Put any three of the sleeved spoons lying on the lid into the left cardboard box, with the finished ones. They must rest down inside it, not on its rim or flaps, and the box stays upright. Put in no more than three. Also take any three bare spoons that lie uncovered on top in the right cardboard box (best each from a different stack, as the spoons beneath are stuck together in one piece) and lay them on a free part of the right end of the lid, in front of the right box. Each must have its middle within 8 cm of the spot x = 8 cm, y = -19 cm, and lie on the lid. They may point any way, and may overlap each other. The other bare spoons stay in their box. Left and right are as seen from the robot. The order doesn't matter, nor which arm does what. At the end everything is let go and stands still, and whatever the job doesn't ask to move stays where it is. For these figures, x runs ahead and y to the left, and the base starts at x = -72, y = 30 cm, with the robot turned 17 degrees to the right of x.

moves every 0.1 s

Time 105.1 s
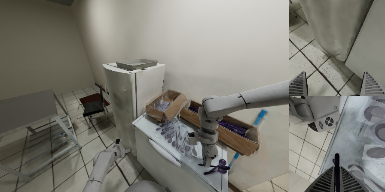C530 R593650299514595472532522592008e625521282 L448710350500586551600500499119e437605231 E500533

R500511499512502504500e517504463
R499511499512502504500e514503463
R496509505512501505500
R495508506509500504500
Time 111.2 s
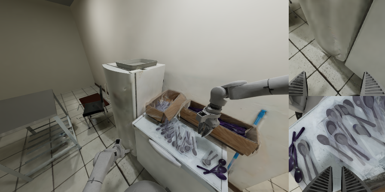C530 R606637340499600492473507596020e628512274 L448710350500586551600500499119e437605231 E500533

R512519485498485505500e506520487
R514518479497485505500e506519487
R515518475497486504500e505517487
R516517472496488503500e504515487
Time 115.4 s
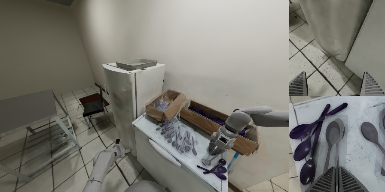C530 R620661320490599491443502582006e631533258 L448710350500586551600500499119e437605231 E500533

R495500500
R493500500
R493500500
R493500500
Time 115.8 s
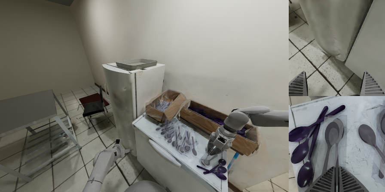C530 R618661320491599491443502582006e631533258 L448710350500586551600500499119e437605231 E500533

R492500500
R495500500500500500514
R497500500500500500512
R499501499500500500507
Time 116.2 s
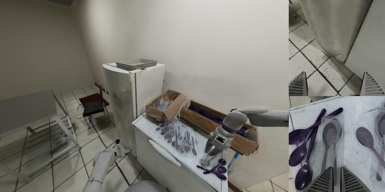C530 R616661321490599491443502582016e631533258 L448710350500586551600500499119e437605231 E500533

hold
hold
hold
R500495500
R500489500
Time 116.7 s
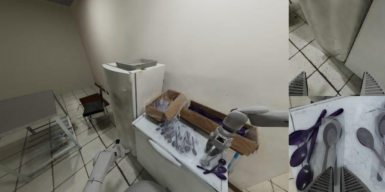C530 R616660320491599491443502582016e631533257 L448710350500586551600500499119e437605231 E500533

R500486502499499500500
R499485503
R499485504498499499500
R497484505498499499500
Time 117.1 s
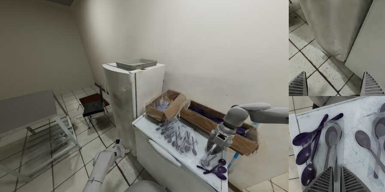C530 R616655320491599488442505582016e631532257 L448710350500586551600500499119e437605231 E500533

R499485505498498499500
R500485506498499499500
R500484505498499498500
R500484505498498498500
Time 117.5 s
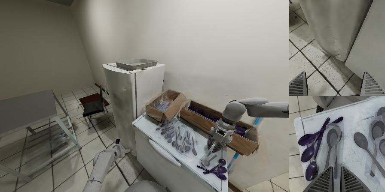C530 R616649321493598484441509581016e631529260 L448710350500586551600500499119e437605231 E500533

R499485506498499499500e499484514
R500485506498499499500e498483515
R502488508
R501495504
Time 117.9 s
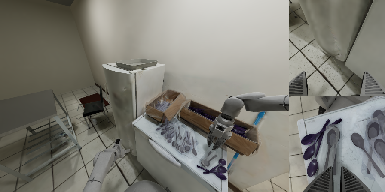C530 R615645323494598482441511580016e631525264 L448710350500586551600500499119e437605231 E500533

hold
hold
hold
hold
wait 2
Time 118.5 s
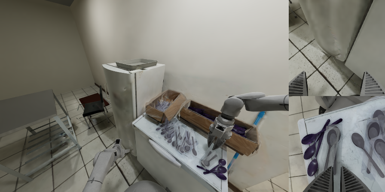C530 R616645322494598482441511580016e631525264 L448710350500586551600500499119e437605231 E500533

hold
hold
hold
hold
